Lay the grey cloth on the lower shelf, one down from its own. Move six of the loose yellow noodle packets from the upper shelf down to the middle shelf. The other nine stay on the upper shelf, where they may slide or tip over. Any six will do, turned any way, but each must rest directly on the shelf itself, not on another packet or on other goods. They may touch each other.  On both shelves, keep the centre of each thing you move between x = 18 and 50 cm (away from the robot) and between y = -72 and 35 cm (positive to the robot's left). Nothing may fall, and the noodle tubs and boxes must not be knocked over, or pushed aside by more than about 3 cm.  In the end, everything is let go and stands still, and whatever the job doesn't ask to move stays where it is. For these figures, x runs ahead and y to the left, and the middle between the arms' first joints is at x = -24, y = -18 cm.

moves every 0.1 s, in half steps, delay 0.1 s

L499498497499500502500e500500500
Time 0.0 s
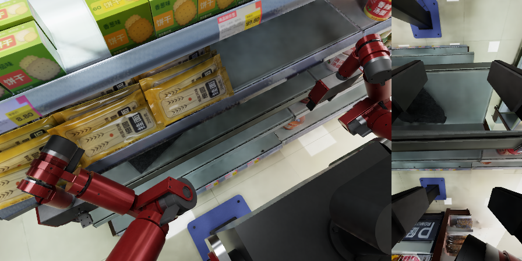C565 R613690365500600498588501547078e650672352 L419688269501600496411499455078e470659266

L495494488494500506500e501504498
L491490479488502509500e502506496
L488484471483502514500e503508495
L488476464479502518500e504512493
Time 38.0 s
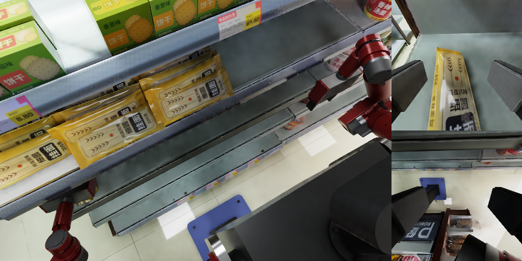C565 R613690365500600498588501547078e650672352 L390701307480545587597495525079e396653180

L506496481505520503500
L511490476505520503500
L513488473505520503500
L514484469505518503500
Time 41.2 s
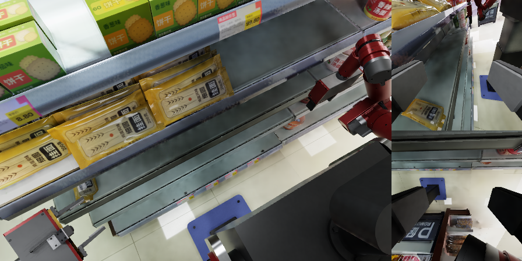C565 R613690365500600498588501547078e650672352 L435654265567538564556531423078e407644158

L530470521504518514500
L532470524504518514500
L532470529504518514500
L533470532505516512500
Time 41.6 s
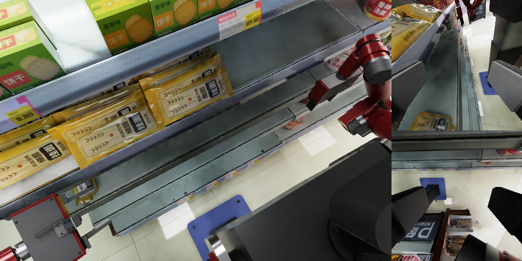C565 R613690365500600498588501547078e650672352 L441647271570543557543539418078e399635166

L535468533507514513500
L536468533507512513500
L538468534507512513500
L541468534508512515500
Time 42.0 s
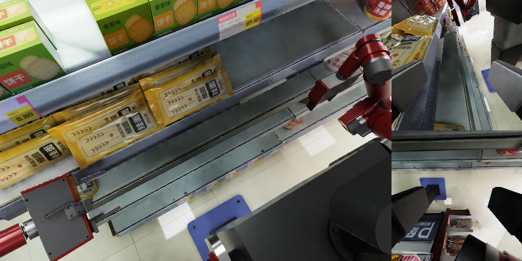C565 R613690365500600498588501547078e650672352 L448641278571545554533546418078e393626174

L541466534508512515500
L523482517505508507500
L506498501
hold
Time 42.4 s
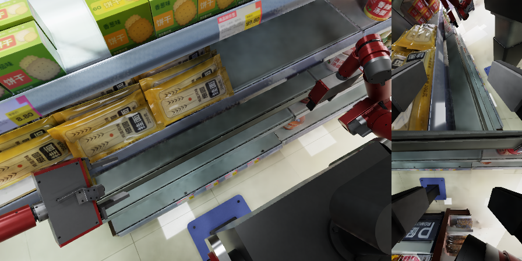C565 R613690365500600498588501547078e650672352 L453637283571548552526551418078e390616181

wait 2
L497494514498498499500e498490508
L488480551499490497500e494466531
L486468588500484496500e492448557
L493462605501486494500e494446574
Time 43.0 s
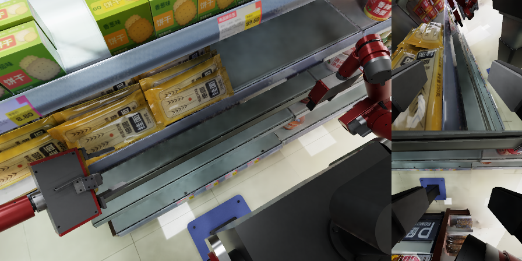C565 R613690365500600498588501547078e650672352 L451631294568545558534551421078e390611187

L503468599502490492500e497456576
L508482566503494495500e501474553
L505496523e500490521
L503500504
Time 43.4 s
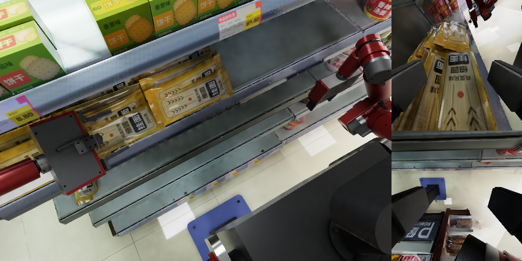C565 R613690365500600498588501547078e650672352 L451626308566541562540550424078e389604197

hold
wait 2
L501510503490494497500
L500518504480490491500
L500518504489494494500
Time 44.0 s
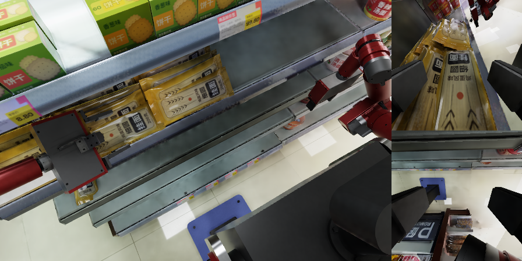C565 R613690365500600498588501547078e650672352 L451629309565544562545543422078e389604198

L500518504
L500518504
L496518507
L496518507
